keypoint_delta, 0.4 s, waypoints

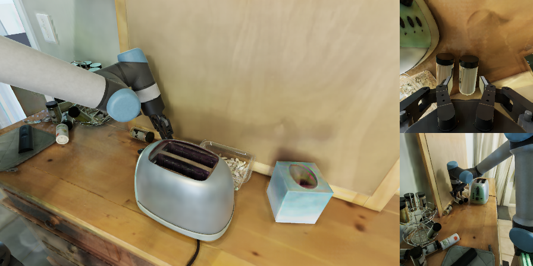R -94 445 596, 34 93 -11, -52 28 81, 49. Camera 526, 3 57 82, 100 -5 0

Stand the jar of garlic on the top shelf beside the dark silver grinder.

R509510509500500494501501505
